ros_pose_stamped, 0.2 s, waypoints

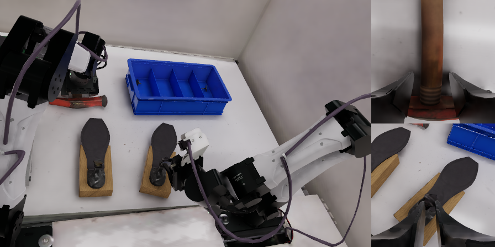R 131 -65 113, 91 32 -26, 37 -92 16, 15. L 464 141 18, 60 6 -80, 10 -100 0, 51. Camera -267 192 715, 61 -39 -69, -25 -92 30
right_pose: {position: {x: 0.1313, y: -0.0650, z: 0.1127}, orientation: {x: -0.769, y: -0.199, z: -0.605, w: 0.054}}
right_gripper: {position: 0.0151}
left_pose: {position: {x: 0.4645, y: 0.1412, z: 0.0184}, orientation: {x: -0.947, y: -0.045, z: -0.319, w: 0.018}}
left_gripper: {position: 0.0514}

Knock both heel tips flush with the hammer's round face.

right_pose: {position: {x: 0.1296, y: -0.0612, z: 0.1073}, orientation: {x: -0.770, y: -0.188, z: -0.606, w: 0.068}}
right_gripper: {position: 0.0000}
left_pose: {position: {x: 0.4645, y: 0.1411, z: 0.0185}, orientation: {x: -0.947, y: -0.045, z: -0.319, w: 0.017}}
left_gripper: {position: 0.0520}
